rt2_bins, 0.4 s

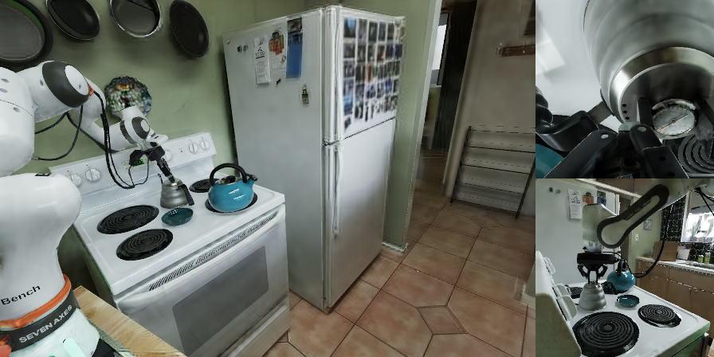R 638 396 125, 26 -17 -95, 57 82 1, 34. Camera -77 -600 545, 78 51 -37, 52 -85 -8

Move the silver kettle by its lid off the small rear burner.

0 128 128 128 128 127 129 255
